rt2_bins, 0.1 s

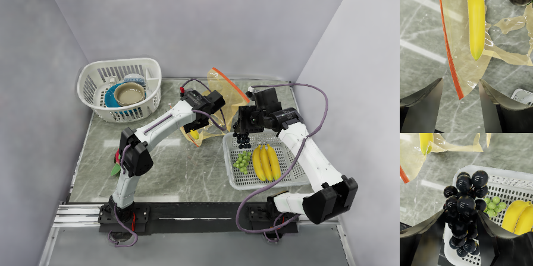R 284 -172 230, 52 33 -79, 22 -94 -25, 40. L 322 26 188, 49 25 -83, 42 -91 -2, 49. Camera -174 12 962, 51 -2 -86, -1 -100 1

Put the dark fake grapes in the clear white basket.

0 126 122 128 126 128 126 255 132 126 122 129 129 129 112
